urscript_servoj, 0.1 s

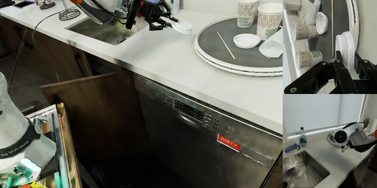R joints 40 23 -12 -113 -80 127 32, 664 177 872, 67 -56 -48, -43 23 -87, 22. Camera 274 -494 1207, 20 72 -67, 90 -41 -17
servoj([0.6944, 0.4044, -0.2011, -1.9740, -1.3918, 2.2159, 0.5575])
rq_move(192)

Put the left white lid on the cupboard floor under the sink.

servoj([0.7025, 0.2789, -0.1729, -2.1013, -1.3446, 2.2326, 0.4817])
rq_move(255)
